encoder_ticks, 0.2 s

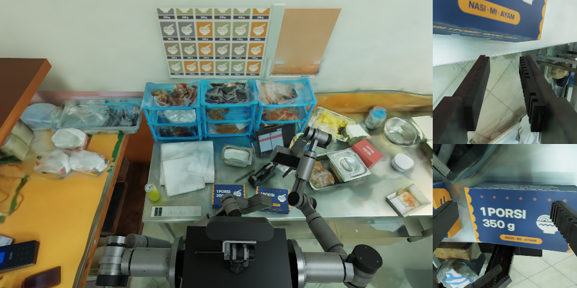R joints 160 -106 -56 -60 -29 129 -7, 461 -234 159, -14 25 -96, -15 -96 -23, 65. L joints -93 -123 153 -90 0 79 -68, 302 -186 99, 13 -68 -72, 5 -72 69, 21. Camera -116 42 1284, 56 3 -83, 3 -100 -1
3863,847,1412,1368,1713,3518,1971,65,985,646,3784,1023,2046,2946,1272,21

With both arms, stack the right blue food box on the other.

3856,843,1409,1363,1712,3524,1968,64,1018,643,3808,1033,2070,2901,1245,22
